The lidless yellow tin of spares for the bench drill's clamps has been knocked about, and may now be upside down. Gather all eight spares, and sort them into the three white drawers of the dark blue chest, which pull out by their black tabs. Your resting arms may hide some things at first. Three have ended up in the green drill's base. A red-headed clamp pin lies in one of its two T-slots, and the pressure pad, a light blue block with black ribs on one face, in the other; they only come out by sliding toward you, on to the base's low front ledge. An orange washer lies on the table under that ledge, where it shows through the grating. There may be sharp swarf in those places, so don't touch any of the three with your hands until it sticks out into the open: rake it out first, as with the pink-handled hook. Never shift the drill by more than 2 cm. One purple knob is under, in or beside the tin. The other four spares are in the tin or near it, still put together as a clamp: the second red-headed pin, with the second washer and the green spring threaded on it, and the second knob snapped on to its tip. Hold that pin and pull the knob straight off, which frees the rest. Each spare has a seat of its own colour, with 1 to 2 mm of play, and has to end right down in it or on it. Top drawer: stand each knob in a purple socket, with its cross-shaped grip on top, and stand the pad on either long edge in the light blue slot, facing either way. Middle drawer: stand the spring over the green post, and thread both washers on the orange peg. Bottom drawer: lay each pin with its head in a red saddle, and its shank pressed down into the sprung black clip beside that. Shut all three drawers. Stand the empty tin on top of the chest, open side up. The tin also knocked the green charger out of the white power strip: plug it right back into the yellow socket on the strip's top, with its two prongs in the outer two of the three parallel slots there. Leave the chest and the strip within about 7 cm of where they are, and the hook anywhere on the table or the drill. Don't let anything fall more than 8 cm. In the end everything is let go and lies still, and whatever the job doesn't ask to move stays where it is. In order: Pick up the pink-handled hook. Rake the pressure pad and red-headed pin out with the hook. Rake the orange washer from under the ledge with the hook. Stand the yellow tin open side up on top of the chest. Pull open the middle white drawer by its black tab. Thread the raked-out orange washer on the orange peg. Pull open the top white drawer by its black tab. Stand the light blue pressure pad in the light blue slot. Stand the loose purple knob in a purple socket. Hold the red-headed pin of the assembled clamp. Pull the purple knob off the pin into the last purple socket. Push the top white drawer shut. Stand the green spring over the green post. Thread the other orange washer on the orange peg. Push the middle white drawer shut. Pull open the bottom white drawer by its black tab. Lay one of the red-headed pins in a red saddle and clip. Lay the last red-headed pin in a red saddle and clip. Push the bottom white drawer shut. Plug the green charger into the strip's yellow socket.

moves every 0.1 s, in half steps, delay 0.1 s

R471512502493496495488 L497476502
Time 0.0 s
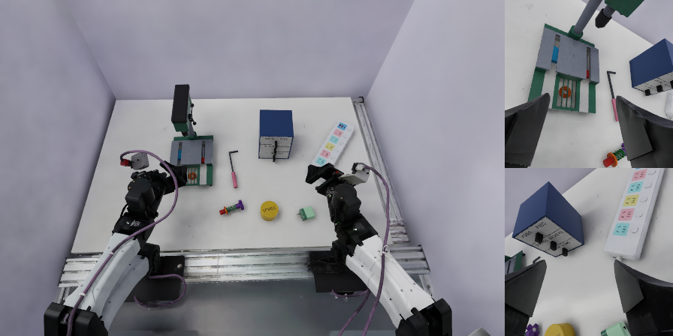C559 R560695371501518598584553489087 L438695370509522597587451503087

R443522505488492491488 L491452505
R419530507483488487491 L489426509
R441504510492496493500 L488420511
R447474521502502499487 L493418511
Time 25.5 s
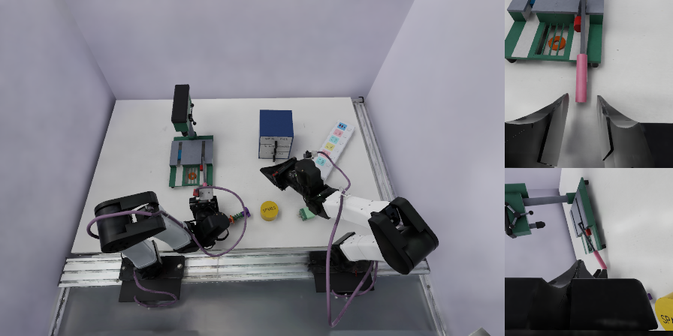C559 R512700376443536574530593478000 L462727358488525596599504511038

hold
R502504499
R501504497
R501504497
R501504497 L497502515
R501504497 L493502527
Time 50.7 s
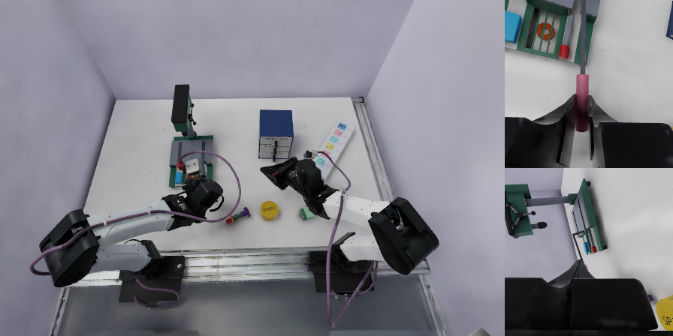C559 R512700376444536575530593478000 L467714362496556583594474522015

L581484537522486469490
L579486538522484469490
L582490539522484467490
L592502540522482469490
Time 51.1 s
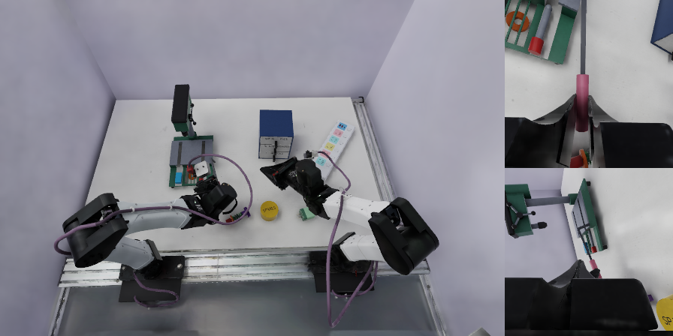C559 R512700376444536575530593478000 L476719364496552585590465526015

L575498531519488473490
L563496531517488474490
L555492531518488476490
L553502528514490480490
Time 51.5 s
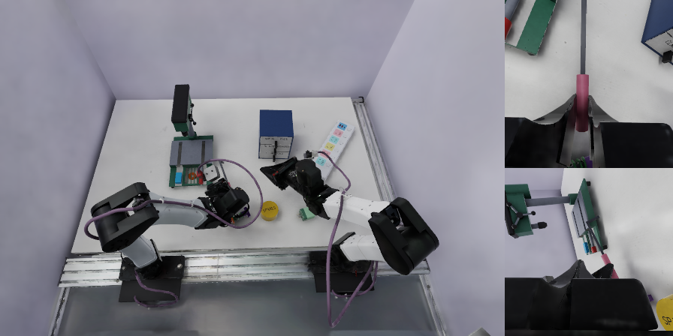C559 R512700376444536575530593478000 L484724366496549587586458528015

L550506522512492484490
L542496522512494484490
L535490521513494486490
L529490518512496489490
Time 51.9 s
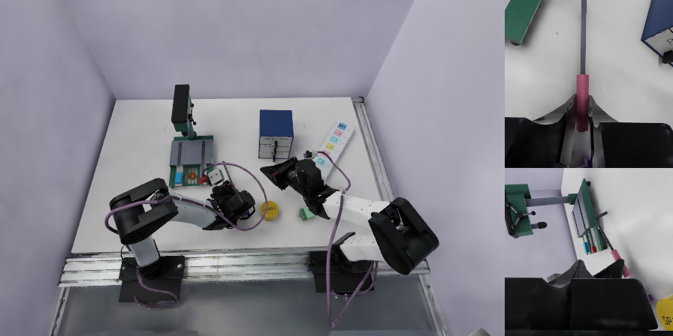C559 R512700376444536575530593478000 L488729367495548588584455529015

L525492516509498492490
L522496515508498493490
L519498512506498494490
L516500512507498496490
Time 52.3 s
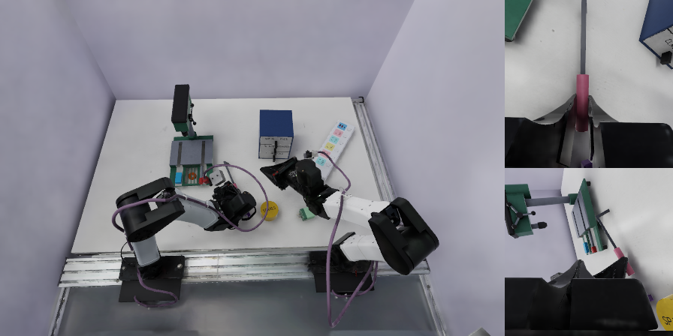C559 R512700376444536575530593478000 L489730368495546589583452529015

L515498510505500497490
L514498508
L512496505
L512496505
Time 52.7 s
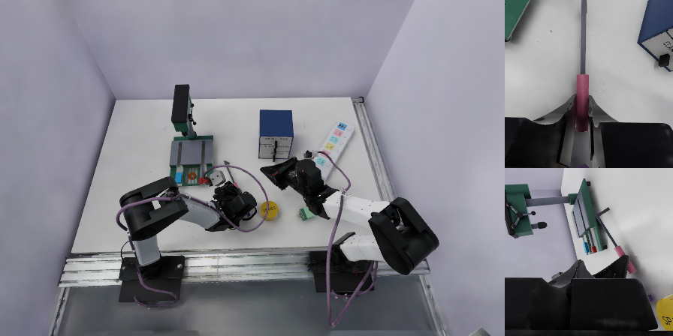C559 R512700376444536575530593478000 L489730369495545589582451529015

L512496505
L512496505
L511496503
L511496503
L508496502
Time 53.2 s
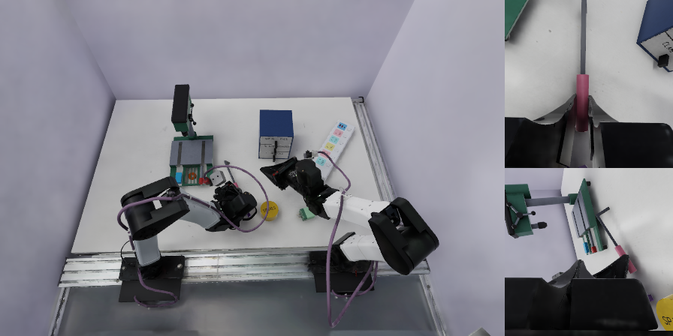C559 R512700376444536575530593478000 L490730369495544590582451529015

L508496502
L504496502
L503496501
hold
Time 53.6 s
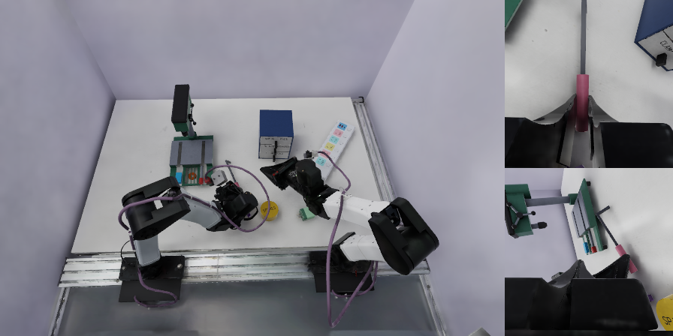C559 R512700376444536575530593478000 L491730369496544590582451528015

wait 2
R491510496506494487514 L500498500499500498514
R481520490513486474508 L500500500499500498511
R474530487519482461509 L500500500499500498510
R470534487524480454500
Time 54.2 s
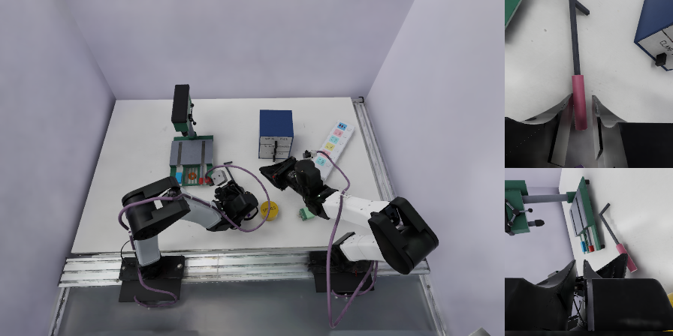C559 R510703374443537573537591482008 L491730369496544590582451528026

R470532492527480450507
R473526497530482448506
R475526500532482447510 L500478488
R477530499532482447506 L500458475
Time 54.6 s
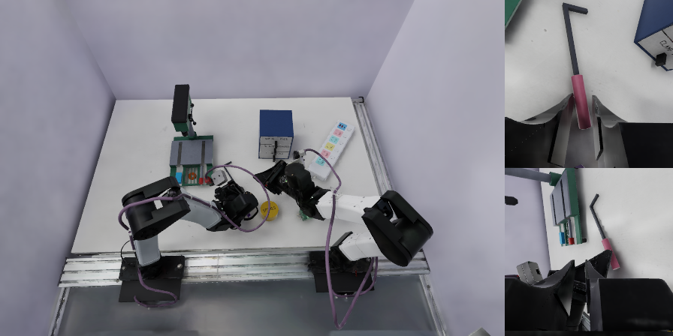C559 R505708371442541570557582498016 L491730369496544590582451528026

R479530500529484449510 L479438475500496500500
R480528502528486452506 L459424480502490499500
R484520504523488459500 L441438490501486502500
R487516505523490464505 L422450496499484507500
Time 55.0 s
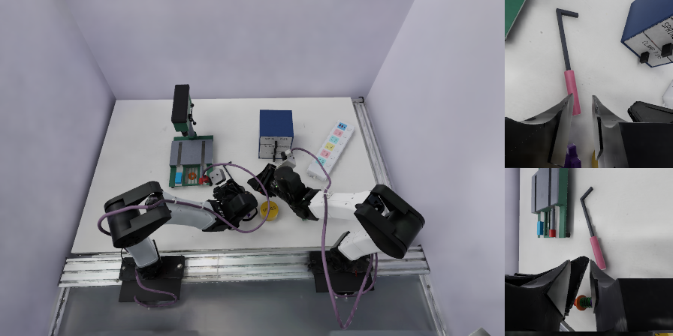C559 R501712368444545570572569513025 L490719365499544590580447527026

R490518506521490465505 L409460501497482511500
R488518502521490465500 L393460506497478511500
R489512504518492471500 L405476503497482511500
R487510505518494471506 L405480499495484512500
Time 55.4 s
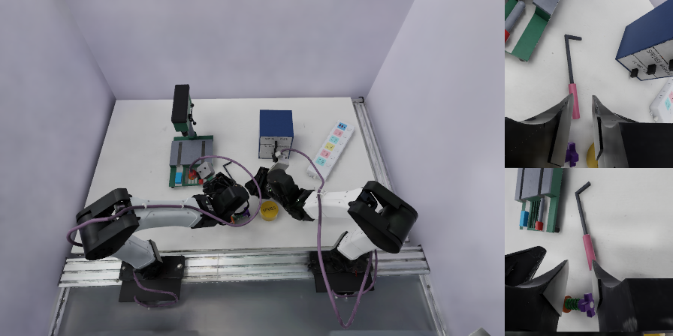C559 R500716367446547570579557523030 L481708367493543590577445532026

R487510505518494471506 L402486498495484515500
R484514504518492467500 L393480499493482516500
R489514504515492473500 L413486497495486515500
R491514505515494471500 L414488494493488516500
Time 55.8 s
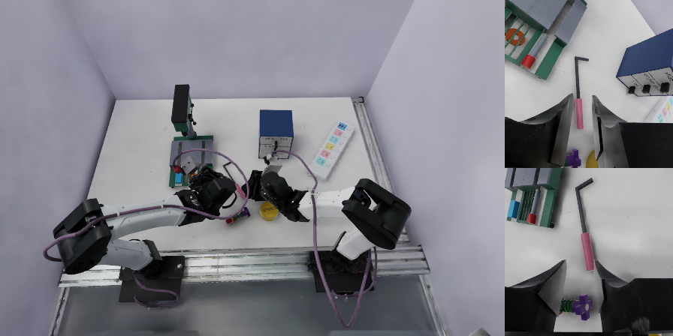C559 R497718366447548570583546531035 L470701369486542590573443537026

R490516503517492470500 L414488494491490517500
R485516502518490467500 L403478495490488515500
R488514502516492472500 L421484494491490512500
R490514503516494472500 L427484493489492513500
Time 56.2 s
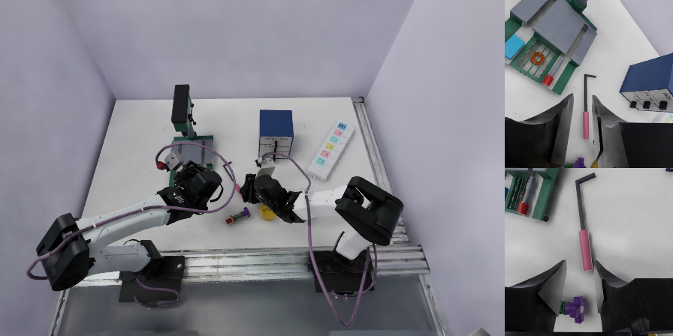C559 R495720365449550570586534538035 L459694369479541589571444542026

R490514503517494470500 L431480496489494513500
R485514502519492469500 L422466501490490510500
R486510503516494472500 L438466501492492507500
R490512503516494472500 L440466500492494507500
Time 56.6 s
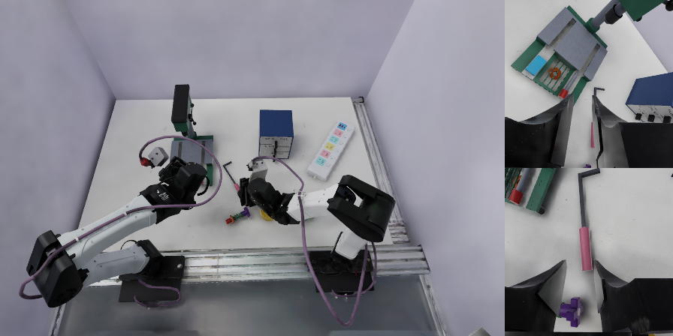C559 R493723364451551570587522545035 L448688370473542587570446548026

R490514503517492470500 L437472499491496508500
R488516502518490467500 L424464500491492508500
R489514501516492472500 L440466500493494504500
R496508505513498479500 L444464499493496504500
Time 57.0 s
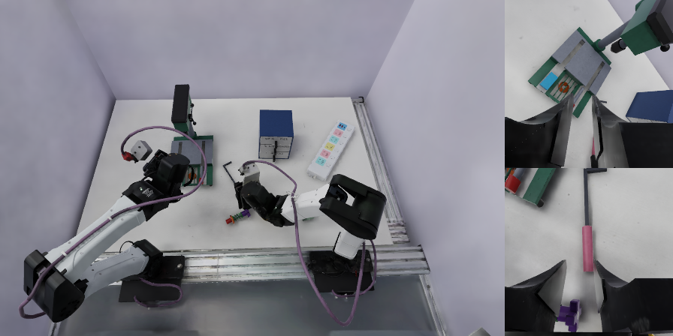C559 R491725363453552571586509551035 L438681371467542585567447552026

R502502508508502486500 L444470499491498505500
R503498510507502492500 L434466501490494506500
R500496509505502493500 L445468501493496504500
R499498507505502493500 L457472501493500504500
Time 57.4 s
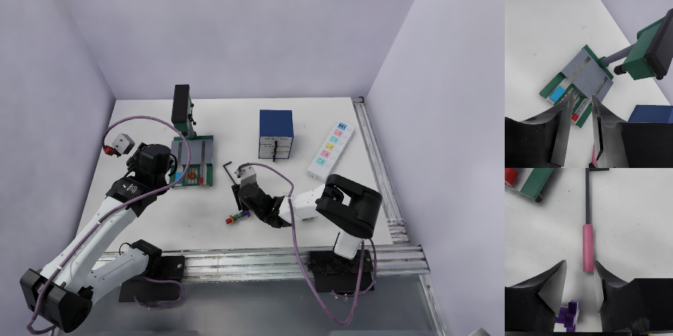C559 R491726363454552572586505552035 L428675372461542582564448557026

R499498507504502495500 L466480501492502502500
L468482500492500502500
R503504498 L473480501
R501502497 L479486500
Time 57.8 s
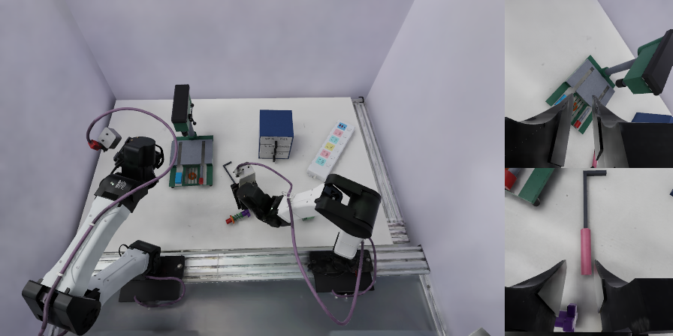C559 R491725364456552573586502551035 L422671372459543581563449559026

R501502497 L482492501494502501500
L485494502
L488494502
L487494505497500502500
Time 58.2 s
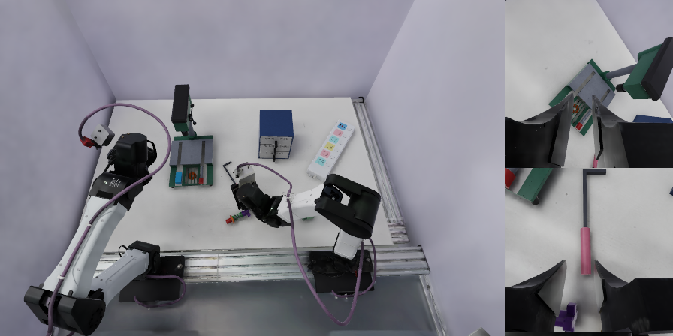C559 R491725364456552573586502551035 L419669372459544580562450560026

L486494503
L490494503
L493498504
L498502504
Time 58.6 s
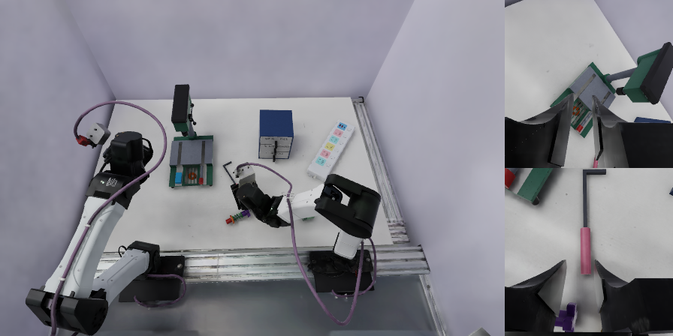C559 R491725364456552573586502551035 L418667372458543580562450560026

L500504504
L499502503
L499502503
hold
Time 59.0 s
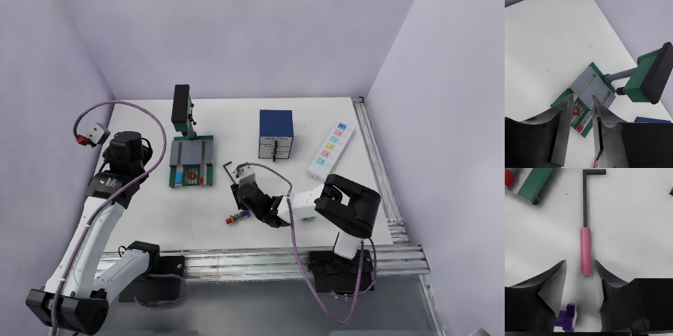C559 R491725364456552573586502551035 L418667372458543580562450560026

hold
hold
hold
hold
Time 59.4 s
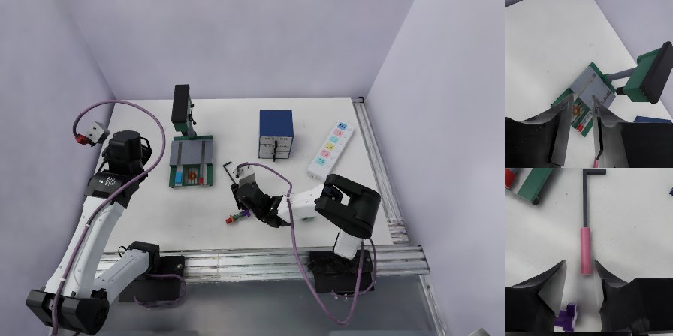C559 R491725364456552573586502551035 L418667372459544580563450560026

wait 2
R492510514
R487516526503496501500
R480520534503494501500
R479510540505494504500
R475490537507494508500
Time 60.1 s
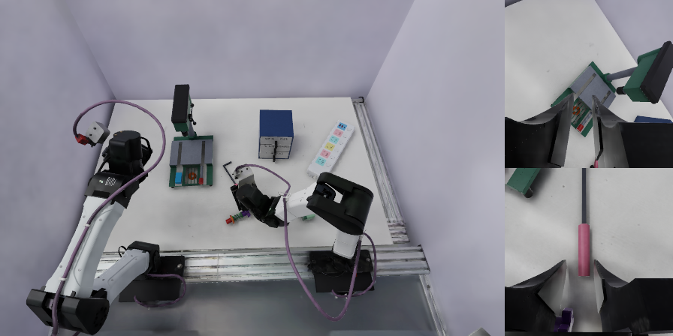C559 R492731366457555572585499552035 L418667372459544580563450560025

R470482533508496509500
R470484528507496508500
R472490527504498507500
R477494529503498505500
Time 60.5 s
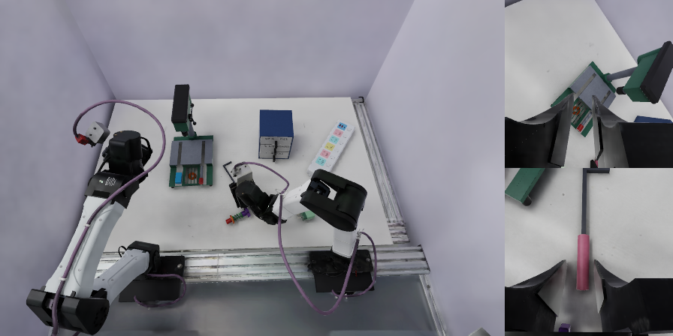C559 R489732369454553572584500553035 L418667372459544580563450560025

R480494530503498505500
R479492528504498507500
R482490522504498507500
R485488518503498505500
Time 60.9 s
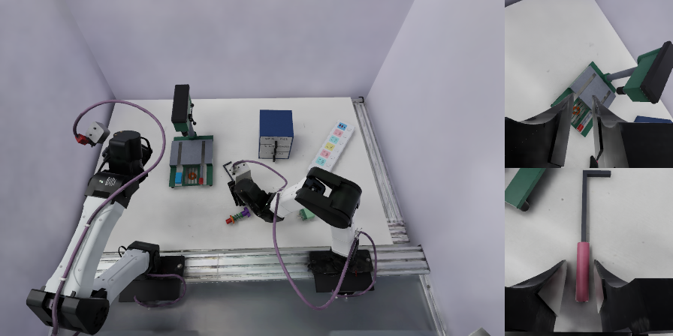C559 R488733371454552572584501554035 L418667372459544580563450560025

R487488514
R489488513
R490488515
R492490514
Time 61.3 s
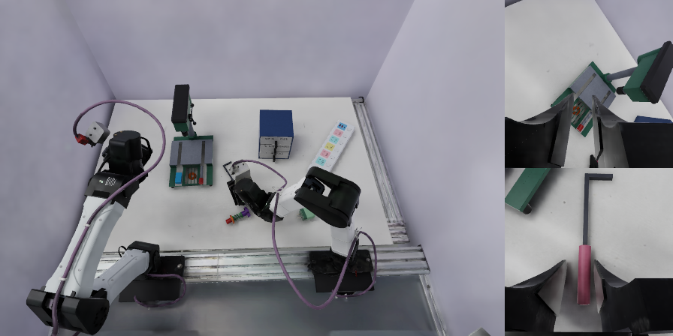C559 R487732371453552572584501554035 L418667372459544580563450560025

R493490511
R497494506
R498498501
hold
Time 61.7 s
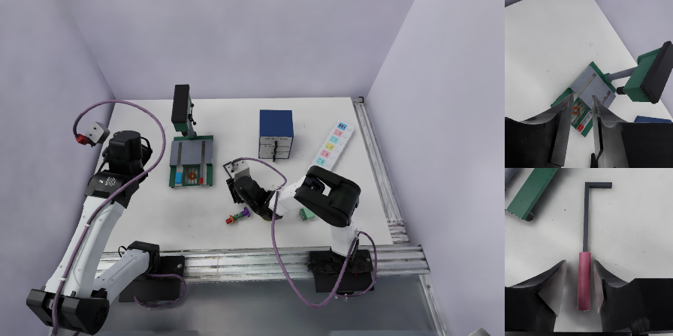C559 R486731373452551572584502554035 L418667372459544580563450560025

hold
R501500502503502501500
R504500502
hold
R503498501
R504500500
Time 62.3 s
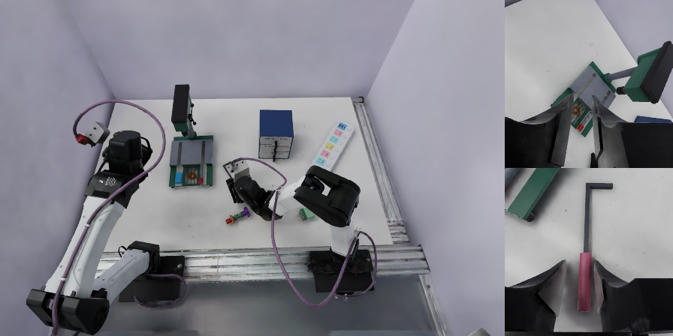C559 R486731373452550572584502555035 L418667372459544580563450560025

R504500500
R504500500
R506502499
R506504499
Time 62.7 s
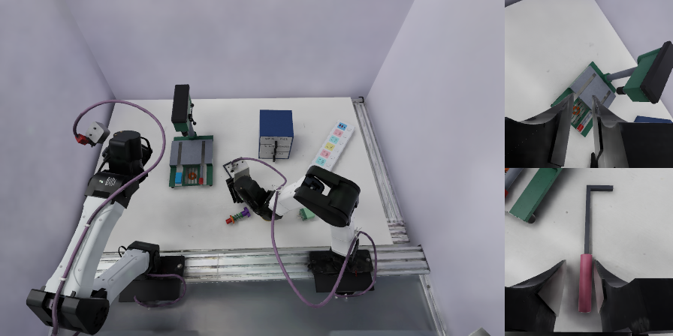C559 R486731373452550572584502554035 L418667372459544580563450560025

R506504499
R506504499
R505504497
R505506497
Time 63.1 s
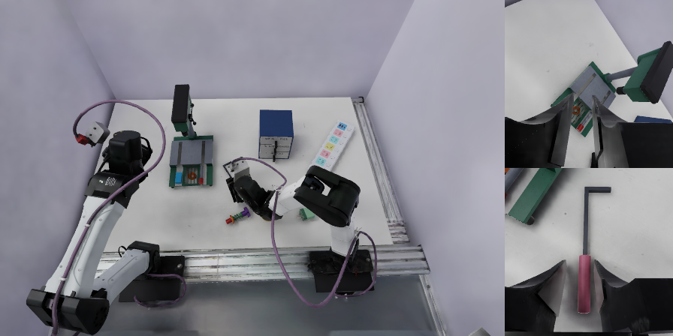C559 R486730373452549573584502554035 L418667372459544580563450560025

R504506495
R504506495
R504504495497500499465
R502502496497500499465
R501502497497500499476
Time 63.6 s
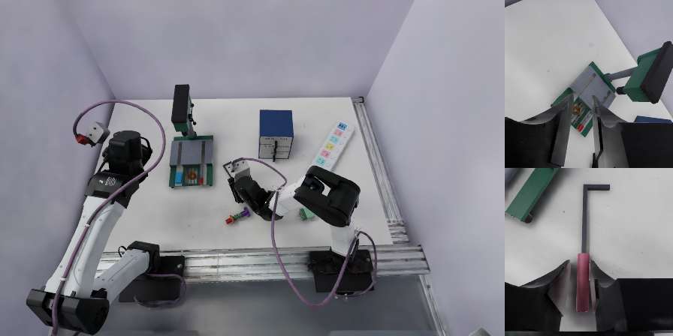C559 R487731373453549573584501553014 L418667372459544580563450560025

R501502497499500498487
R501502497499500498487
R499500498499500498487
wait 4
R509488495496502493490
R518474492493502488490
